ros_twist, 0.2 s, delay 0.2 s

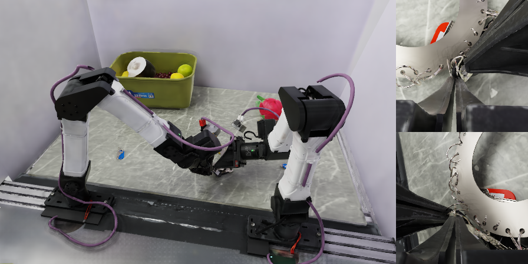R 201 -96 47, 10 94 -32, 68 -30 -67, 1. L 180 -72 41, 71 -31 -63, -28 -95 15, 2. Camera -452 -143 705, 77 14 -62, 17 -98 0

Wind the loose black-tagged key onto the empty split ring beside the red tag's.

right_twist: {linear: {x: -0.002, y: 0.002, z: -0.001}, angular: {x: 0.00, y: 0.00, z: 0.00}}
right_gripper: {position: 0.000}
left_twist: {linear: {x: -0.005, y: -0.003, z: -0.003}, angular: {x: -0.10, y: -0.44, z: 0.05}}
left_gripper: {position: 0.000}
